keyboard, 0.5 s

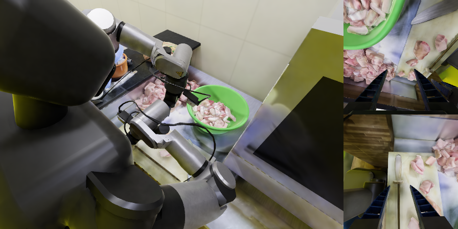R -171 645 386, -39 87 31, 61 -1 79, 56. L -3 585 516, -12 99 8, -32 4 -95, 75. Camera 762, 1 78 63, 100 -1 0

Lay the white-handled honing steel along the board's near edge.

R> d5 r5 s5 k1
